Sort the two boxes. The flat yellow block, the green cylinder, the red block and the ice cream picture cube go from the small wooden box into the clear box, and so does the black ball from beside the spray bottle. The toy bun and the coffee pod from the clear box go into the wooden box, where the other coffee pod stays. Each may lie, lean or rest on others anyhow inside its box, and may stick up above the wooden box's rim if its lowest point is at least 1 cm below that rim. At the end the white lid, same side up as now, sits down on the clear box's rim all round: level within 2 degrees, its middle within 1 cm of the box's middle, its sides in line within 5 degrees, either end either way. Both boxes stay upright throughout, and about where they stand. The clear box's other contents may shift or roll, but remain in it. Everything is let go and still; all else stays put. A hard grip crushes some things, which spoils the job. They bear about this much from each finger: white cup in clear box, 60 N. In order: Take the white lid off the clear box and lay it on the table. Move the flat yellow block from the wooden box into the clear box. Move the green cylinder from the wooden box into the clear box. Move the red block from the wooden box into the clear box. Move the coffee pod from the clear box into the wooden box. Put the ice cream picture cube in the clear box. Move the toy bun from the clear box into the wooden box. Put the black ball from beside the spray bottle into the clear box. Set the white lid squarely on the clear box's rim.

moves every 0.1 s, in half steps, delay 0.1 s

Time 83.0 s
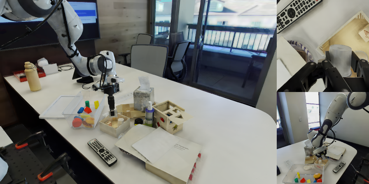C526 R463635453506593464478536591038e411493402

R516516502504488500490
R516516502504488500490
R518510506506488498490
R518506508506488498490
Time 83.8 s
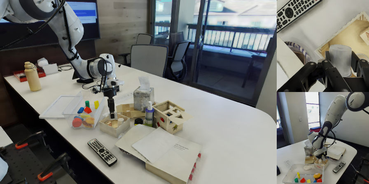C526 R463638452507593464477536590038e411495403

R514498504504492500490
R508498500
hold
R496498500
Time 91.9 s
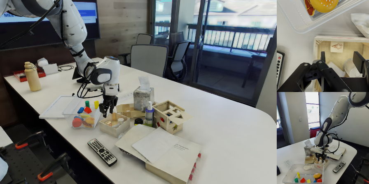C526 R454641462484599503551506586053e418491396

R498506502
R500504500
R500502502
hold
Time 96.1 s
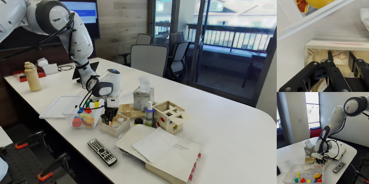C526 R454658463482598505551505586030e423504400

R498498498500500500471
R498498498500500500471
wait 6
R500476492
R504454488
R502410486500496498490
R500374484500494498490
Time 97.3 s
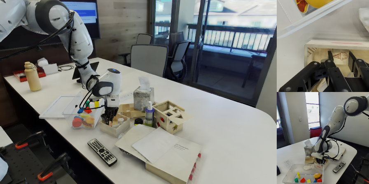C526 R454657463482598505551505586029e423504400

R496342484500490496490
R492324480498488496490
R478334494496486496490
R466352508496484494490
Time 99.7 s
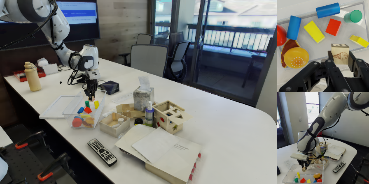C526 R422633499487599506527498596029e403496407

R518570518500498488490
R516570518500496488490
R516564518500496488490
R514556518502494488490
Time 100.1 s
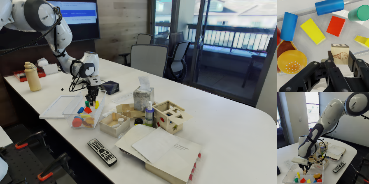C526 R423643499488599506527498596029e403503409

R514552516502494488490
R514546516502496488490
R514540516500496490490
R514532516500496490490
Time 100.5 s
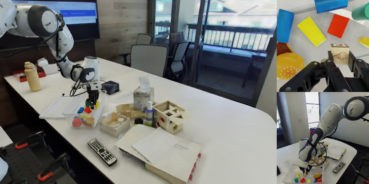C526 R423650499489599506526497596029e404508411

R514528514500496490490
R514526514500496490490
R512526512500496490490
R512528510500496490490
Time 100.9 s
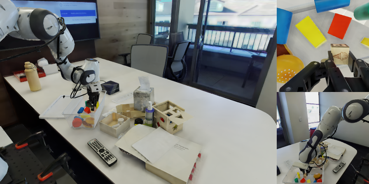C526 R423653499489599506526497596029e404510412

R512526510500496490490
R512520512502496490490
R512516514502496490490
R512512514500496490490
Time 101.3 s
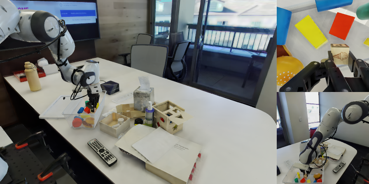C526 R423655498489599506526497596029e404512412

R512510514500496490490
R512508512500496490490
R512508512500496490490
R510508510500498492490
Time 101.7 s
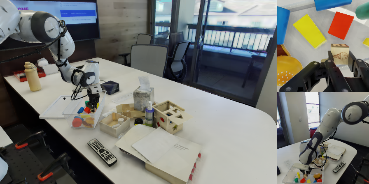C526 R423655499490599506525496597029e404513412

R506508508
R504506504
R504502502
hold
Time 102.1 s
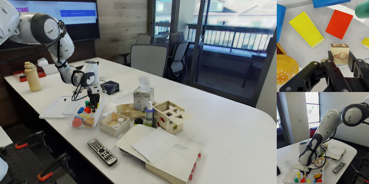C526 R424657500493600506523496597029e402514413

hold
R500496498
R498498498
R498498496
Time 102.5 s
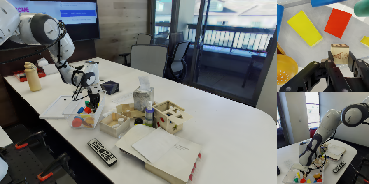C526 R425657501493600506524495597029e402514413

R498498496
R498498496
R498498496
R498498496
R498482494500500500525
R496466490500500500525
R496434474490492500525
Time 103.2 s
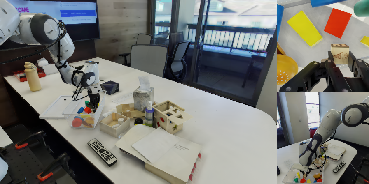C526 R425656501493600507525495597034e402514413

R496402458480486498516
R494384422470480498507
R494376392466478498500
R492382366468478498500
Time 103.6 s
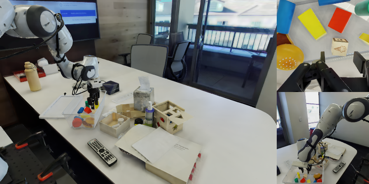C526 R425647498495600499519502598054e401507411

R490416386476484500500
R490424376478484502500
R490442390480484502500
R490452404480482502500
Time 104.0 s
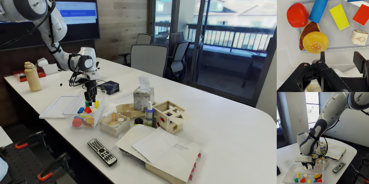C526 R426635486497599489514511598054e399495407

R490458424482484502500
R490464440484486502500
R490468452488486502500
R492474460490488502500
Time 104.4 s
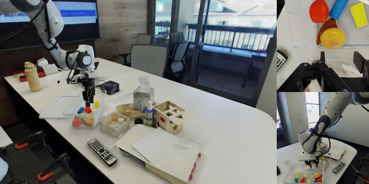C526 R426631476498598481510519598054e398488403

R492484466490488504500
R494492472490490504500
R494500476490490504500
R494502478490490502500
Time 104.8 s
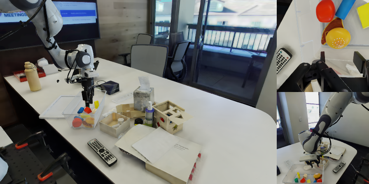C526 R425630473499598479507521597054e397487403

R494502482492490502500
R496502486494492502500
R496500488494492504500
R498500488494494504500
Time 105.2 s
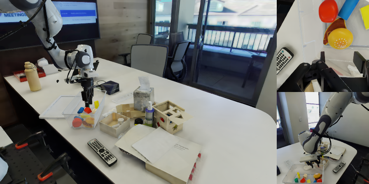C526 R425630472499597477506523597054e397487403

R498500488494494504500
R498500490496494504500
R496498494496494502500
R496498496
R496498500
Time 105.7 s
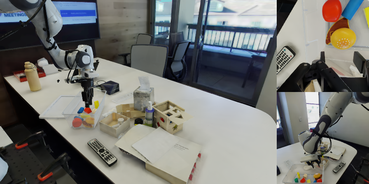C526 R425631471499597475503525597054e397487403

R496498502
hold
hold
hold
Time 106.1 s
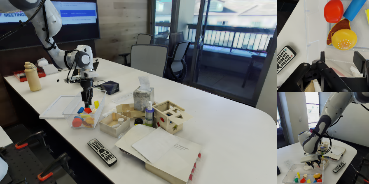C526 R425630470499597474502526597054e396487403

hold
hold
hold
hold
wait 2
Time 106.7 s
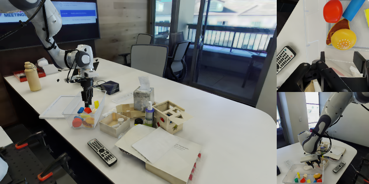C526 R425630471499597474503526597054e396487403

R502524504502502500534
R502546508502502500534
R502572510502502498530
R504594512504502498521
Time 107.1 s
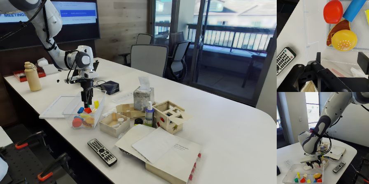C526 R424632470498596474503526596072e396489404

R504606514504500498512
R504604514
R504580516506502498500
R504566518506502498500
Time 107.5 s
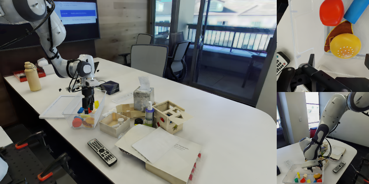C526 R424645469499596472503528596088e397497408

R502554516506502498500
R502538516506502498500
R502536516508502498500
R502536516508502498500
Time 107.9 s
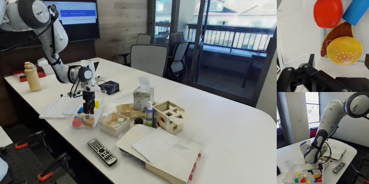C526 R424652470499596472503528596088e398503411

R500536514506502498500
R500532512506502500500
R500530512506502500500
R500528512506502500500
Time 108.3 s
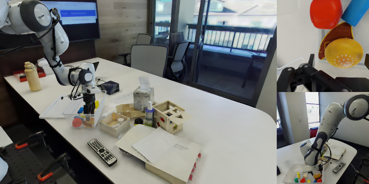C526 R424655470499596472503528596088e398505412

R500528512508502498500
R500530512508502498500
R500528510506502500500
R500522510506502500500
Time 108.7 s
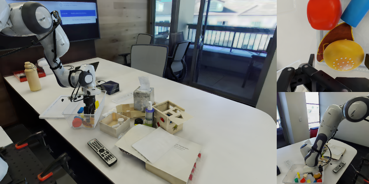C526 R425658470499596473503527596088e398507412

R500516512506502500500
R500512512506502500500
R500510512506502500500
R500510512506502500500
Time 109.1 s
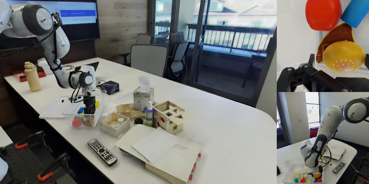C526 R425659470499596473503527596088e398508413

R498510510506502500500
R498508506
R498504502
R498502500
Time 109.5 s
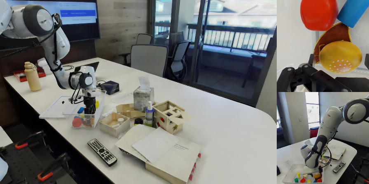C526 R425660471500597475503525597088e398509413

hold
hold
hold
hold
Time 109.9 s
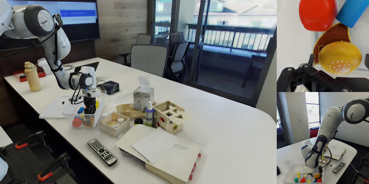C526 R425661471499597475503525597088e399509413

hold
hold
hold
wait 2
R500496498500500498460
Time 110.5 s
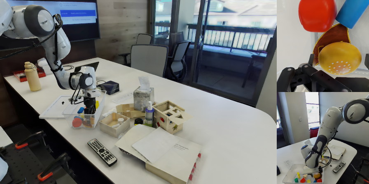C526 R424661471499597476504525597088e399509413

R500496498500500498460
R500496498500500498460
R500498496498500500460
R500498494498498500460
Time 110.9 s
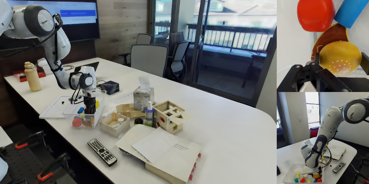C526 R424661472499597476504524597071e399509413

R500498494498498500460
R500498494498498500460
R500498494
R500498496
R500498496
R500498496
R500498496
R498498496
R498498496
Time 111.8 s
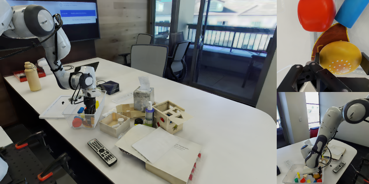C526 R425661471499597476504524597071e399509413

R498498496
R498498496
hold
hold
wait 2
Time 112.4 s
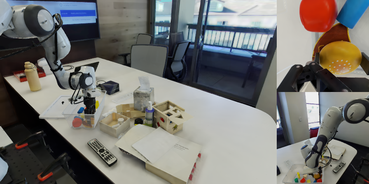C526 R424661471499597475504525597071e399508413

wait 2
R494476498
R488454494
R490414494
R492380494
R498352496506506502490
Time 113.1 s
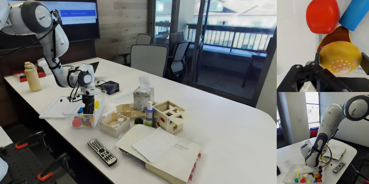C526 R423655470499597475503525597071e398504411

R502336494510512504490
R518344490514518508490
R528356488518522512490
R554400482518524514490
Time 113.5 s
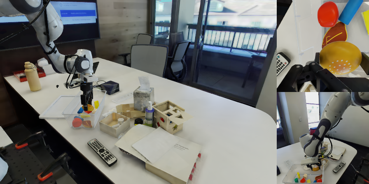C526 R423636471498598478505522597071e397490405

R574438480518522514490
R580470482518518514490
R586490486518516514490
R586498494520516512490
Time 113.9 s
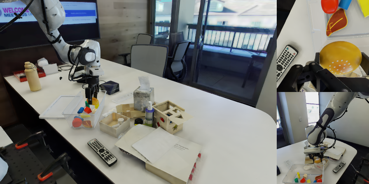C526 R434623467491598485515516598071e402480396

R590500502522516512490
R566500510520512508490
R568512514520512508490
R572522518522514508490
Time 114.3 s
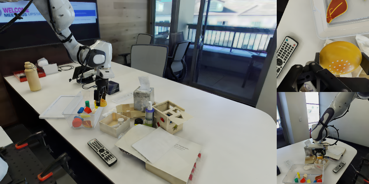C526 R446623463485598491521512597071e409480393

R572526520522516508490
R562548522522516508490
R548560526520514508490
R534566532518512506490
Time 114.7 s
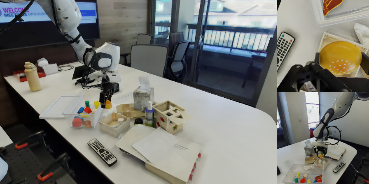C526 R454625460481598498526507596071e414481391

R528564536516512504490
R526556538516510504490
R524546536514508502490
R524538532514508502490
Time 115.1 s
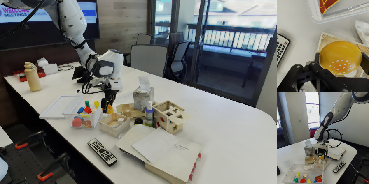C526 R455632460478597502529504596071e418485392

R524534530512508500490
R524532528512506500490
R522532528512506500490
R522532528512506500490
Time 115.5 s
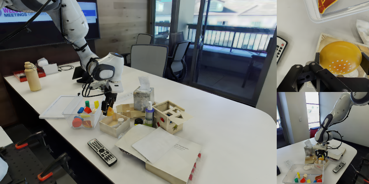C526 R455635460477597504530503595071e420487392

R524526528510506500490
R524522528510506500490
R524516530510506498490
R524514530510506498490
